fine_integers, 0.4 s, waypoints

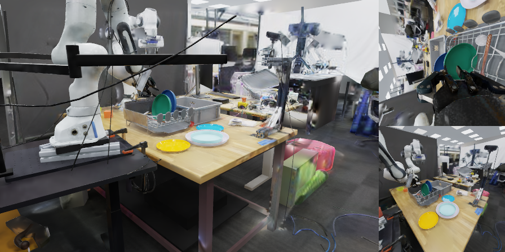R 478 305 235, 84 12 -54, -53 -9 -84, 36. Camera -220 -1120 476, 53 80 -28, 83 -56 0
47795,30520,23482,-17125,14711,-8196,3588

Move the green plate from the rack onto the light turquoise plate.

49160,32071,24264,-16799,14318,-8439,3652
